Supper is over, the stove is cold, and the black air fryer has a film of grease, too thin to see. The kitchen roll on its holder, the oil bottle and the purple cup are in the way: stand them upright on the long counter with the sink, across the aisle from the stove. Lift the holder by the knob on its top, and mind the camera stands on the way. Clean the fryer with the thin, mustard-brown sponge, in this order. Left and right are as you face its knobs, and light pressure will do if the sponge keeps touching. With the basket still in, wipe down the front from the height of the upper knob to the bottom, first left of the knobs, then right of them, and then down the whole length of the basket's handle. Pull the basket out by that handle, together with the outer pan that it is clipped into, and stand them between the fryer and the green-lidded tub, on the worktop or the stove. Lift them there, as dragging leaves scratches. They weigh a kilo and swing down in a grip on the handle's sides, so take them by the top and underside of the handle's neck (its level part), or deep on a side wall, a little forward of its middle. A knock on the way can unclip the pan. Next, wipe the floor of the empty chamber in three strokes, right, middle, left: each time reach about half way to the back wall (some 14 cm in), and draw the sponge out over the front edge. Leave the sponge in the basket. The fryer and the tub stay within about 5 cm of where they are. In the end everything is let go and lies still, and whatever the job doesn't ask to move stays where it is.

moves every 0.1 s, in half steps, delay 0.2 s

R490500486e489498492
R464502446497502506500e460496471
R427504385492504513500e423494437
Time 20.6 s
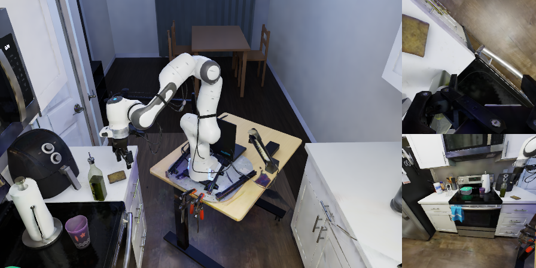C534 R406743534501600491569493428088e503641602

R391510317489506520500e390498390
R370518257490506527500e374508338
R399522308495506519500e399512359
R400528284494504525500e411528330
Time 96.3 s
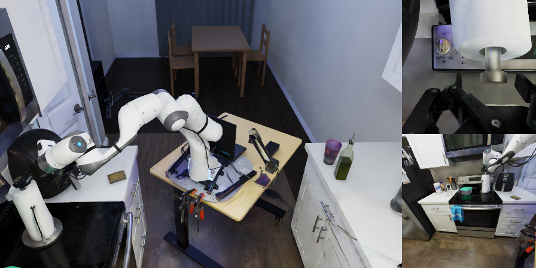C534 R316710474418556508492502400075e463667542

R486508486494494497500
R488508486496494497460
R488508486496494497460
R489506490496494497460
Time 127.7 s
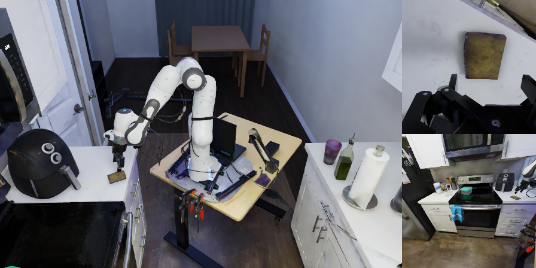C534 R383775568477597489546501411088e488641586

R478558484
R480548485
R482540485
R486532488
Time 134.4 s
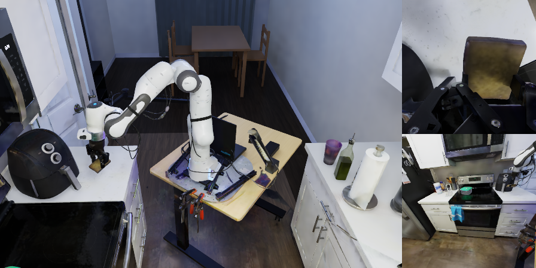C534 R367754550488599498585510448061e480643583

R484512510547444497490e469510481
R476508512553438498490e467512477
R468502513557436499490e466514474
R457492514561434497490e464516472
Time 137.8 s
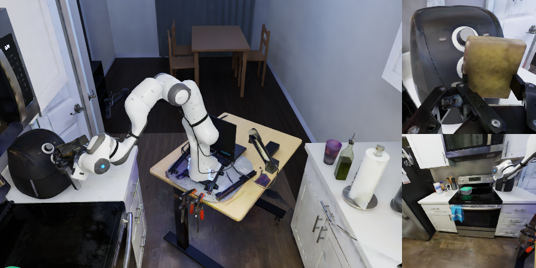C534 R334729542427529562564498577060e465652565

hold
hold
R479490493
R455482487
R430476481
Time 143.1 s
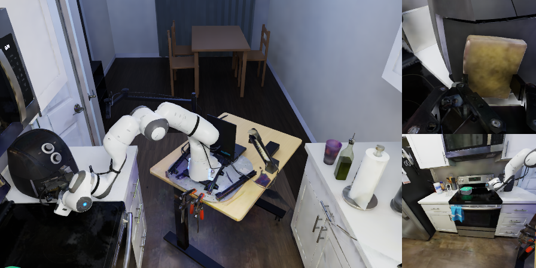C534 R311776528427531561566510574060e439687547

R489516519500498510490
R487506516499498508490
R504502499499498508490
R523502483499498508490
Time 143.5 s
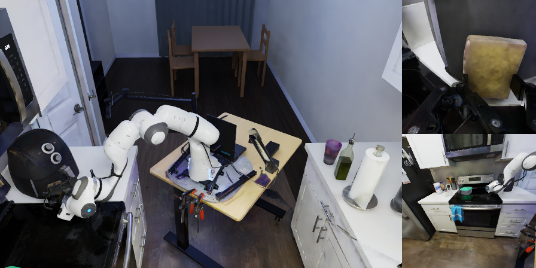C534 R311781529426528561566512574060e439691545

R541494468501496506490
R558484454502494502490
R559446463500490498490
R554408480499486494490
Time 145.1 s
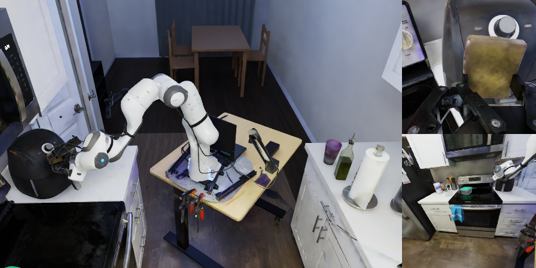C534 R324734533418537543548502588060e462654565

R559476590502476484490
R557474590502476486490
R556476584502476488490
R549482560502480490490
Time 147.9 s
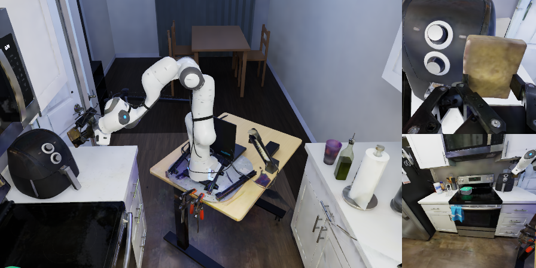C534 R338724568417550523523494597060e486641588

R496502501
R496502499
R496502499
R496502499
R496502499
R477494504
R458486510
R431474515
R412468517
R421476512
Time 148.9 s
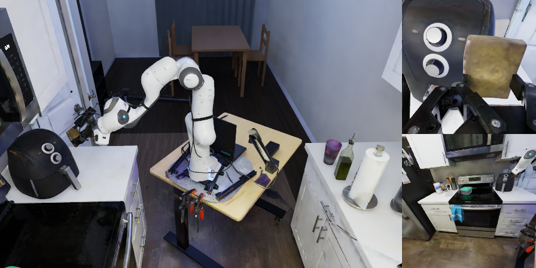C534 R336723569416549524524493597060e485642588

R417478511
R413478513
R413476513
R415476511
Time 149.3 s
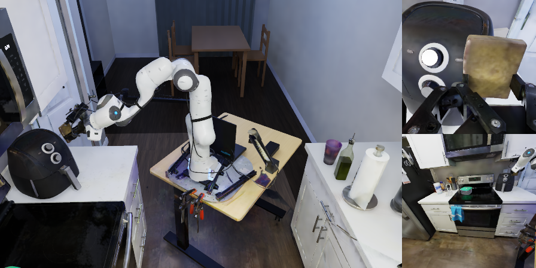C534 R326719572416549525524493597060e479643586

R426486507
R437496504
R447510502
R453518501
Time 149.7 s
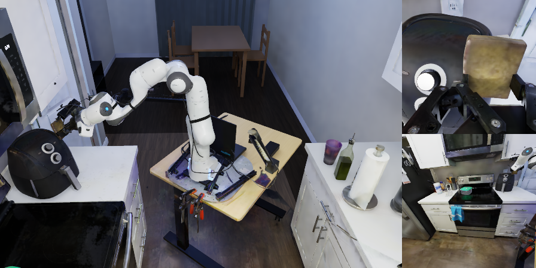C534 R317716574417549525525493597060e472645585

R458522499
R460522498
R468514497
R476508496
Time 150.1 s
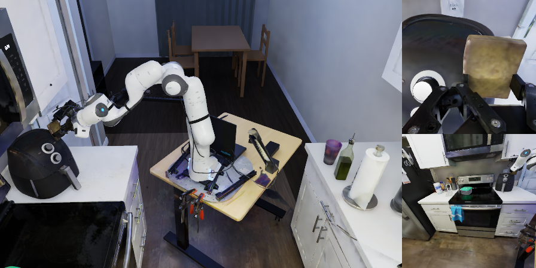C534 R312718575417550525524492597060e467647583

R495518493496498497490
R510532489497498495490
R520550487497498491490
R530568487498498488490
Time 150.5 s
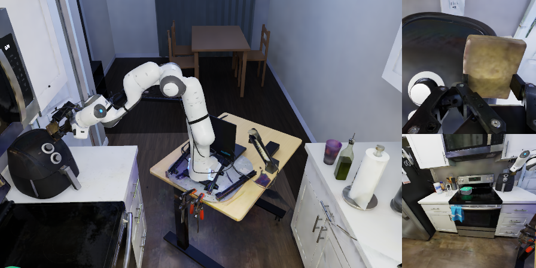C534 R310720575417550525524491597060e465648583

R539584484499496484490
R545602483499496482490
R552618480501496480490
R556632480501496480490
R557644483501498482490
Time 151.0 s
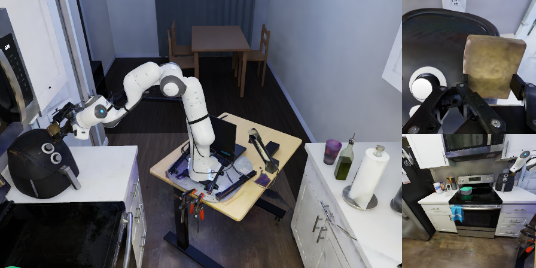C534 R311721575417551524523492597060e465648583

R551636486501500482490
R546634489500500486490
R535612493499502492490
R529596496500502500490
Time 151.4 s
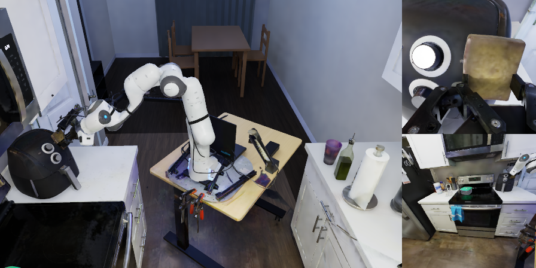C534 R317733572419555523520489597060e465648582

R527590498500502502490
R524588500501502504490
R518582499503504509490
R514578498504504511490
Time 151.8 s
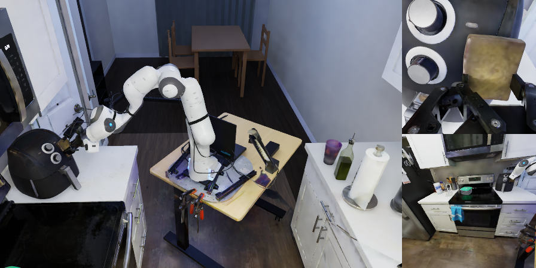C534 R321742571419555521518488598060e463649581

R512578498504504515490
R512580498503504517490
R511584498501504516490
R510592500498504516490
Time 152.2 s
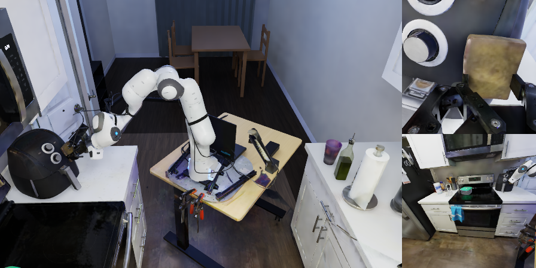C534 R323750570415548522518488598060e461650579

R506596499493506517490
R504596501491506519490
R504598503487506518490
R504600503485504518490
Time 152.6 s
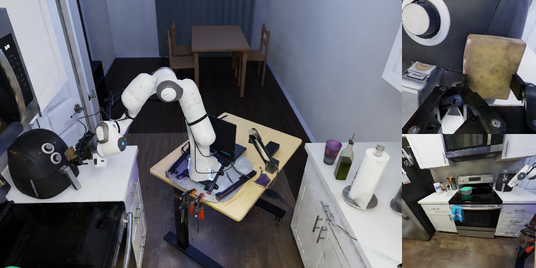C534 R325758569411541522520491598060e459652577

R504600501485504518490
R500594500485504518490
R498588500487504518490
R495578495489502520490
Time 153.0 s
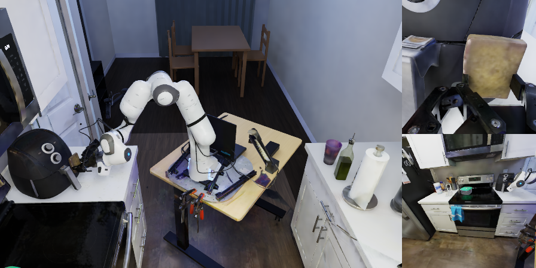C534 R327770569408534520521499598060e454656574

R492556497492502515490
R490538498494500511490
R488520500497500508490
R486504500499500506490
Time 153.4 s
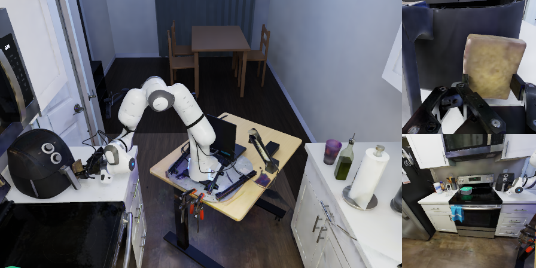C534 R328780568406529520523506597060e448661571

R509496491
R532496487
R556488478498500502490
R580480470
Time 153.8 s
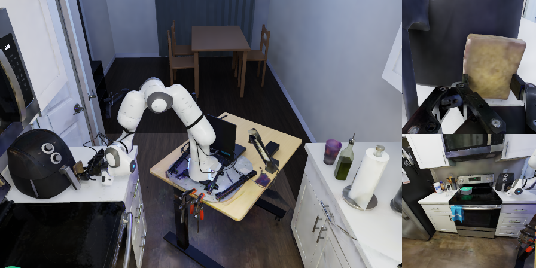C534 R328782568406528520523506597060e447662571

R583444460496506489490
R582410456495512481490
R573378451496514473490
R563354449495514469490
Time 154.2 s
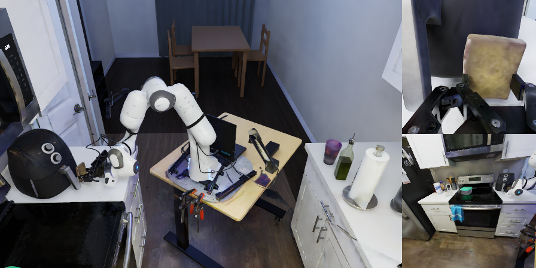C534 R335780564407529520523507597060e451659570

R558356454495512467490
R557366458495512469490
R547410473497506477490
R539454484500502486490
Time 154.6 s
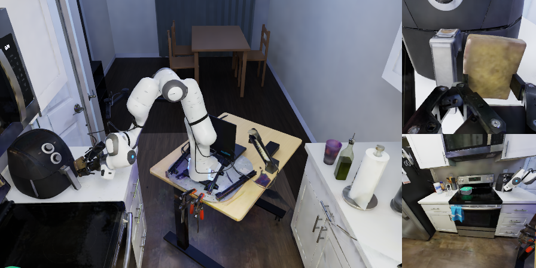C534 R340762556413543526531505595060e465650574

R533490495502500490490
R528508500501502492490
R524508500499502492490
R520502499499502494490
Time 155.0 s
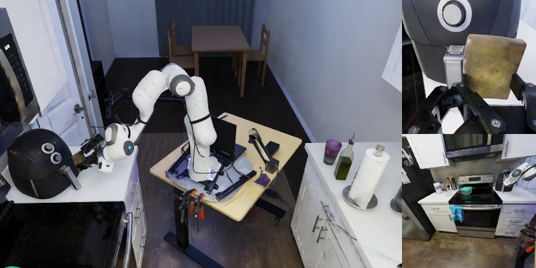C534 R343753554416547527533504594060e472646578

R517498497
R512494500
R508494501
R504494503
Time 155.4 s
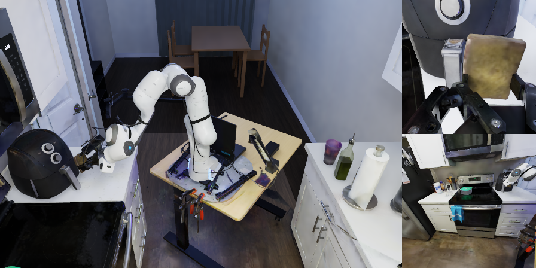C534 R345754553418549528534503594060e473646578

R501498504
hold
hold
hold
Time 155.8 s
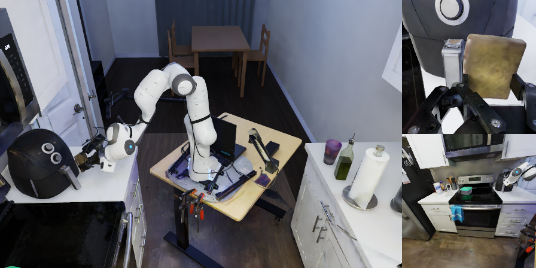C534 R346753553418550528534503594060e474645578

hold
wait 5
R481502481499502494490
R463502464498504488490
R442502444499506484490
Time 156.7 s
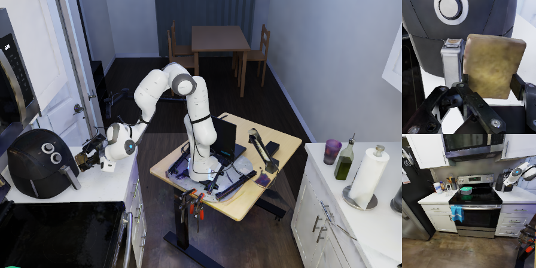C534 R346753554418550528534503594060e474645578

R426504432499506482490
R425510438499506484490
R429518448498504486490
R436524468500502490490
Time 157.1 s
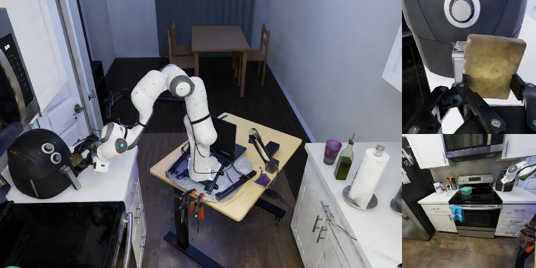C534 R341752548423557530538502593060e471647576

R442526485499500494490
R446528496
R448528506
R458522508
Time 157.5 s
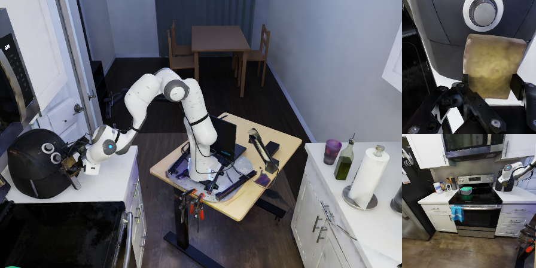C534 R334753543426560531539500592060e464650573

R469516505
R482528499502500502490
R493544495
R497560493503500507490
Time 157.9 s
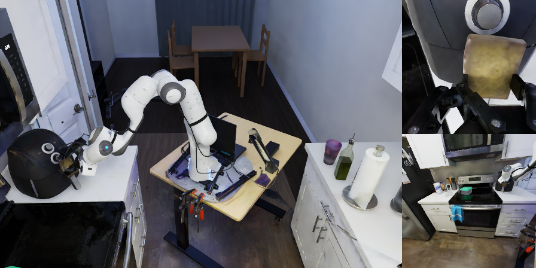C534 R330755544427561531539500592060e461652572

R501576492503502507490
R507590491503502507490
R511602492
R513608496501502504490
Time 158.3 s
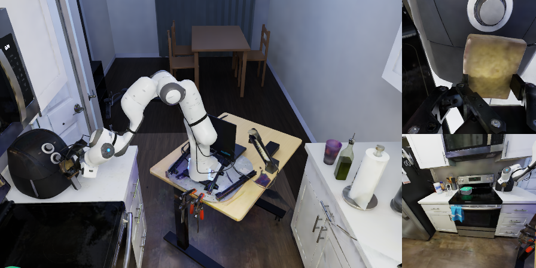C534 R330757544425558531538500592060e461652571

R512602502503504505490
R512594504503504507490
R511588506503504507490
R509584507504504511490
